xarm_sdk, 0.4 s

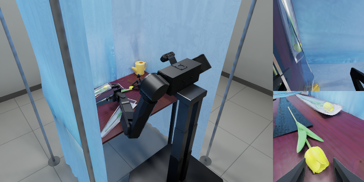R 588 -115 20, 48 81 -33, 86 -51 1, 46. L 556 130 114, 100 -6 3, -3 0 100, 99. Camera -641 853 1045, 64 -52 -56, -63 -77 0
right.set_servo_cartesian([588.5, -114.8, 20.3, 178.2, -70.7, 61.1])
right.set_gripper_position(389)
left.set_servo_cartesian([555.8, 130.1, 114.2, 88.5, 0.0, 86.6])
left.set_gripper_position(842)

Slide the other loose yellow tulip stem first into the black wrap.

right.set_servo_cartesian([590.5, -98.2, 19.0, 179.9, -71.4, 60.0])
right.set_gripper_position(394)
left.set_servo_cartesian([555.8, 130.1, 114.3, 88.4, -0.1, 86.6])
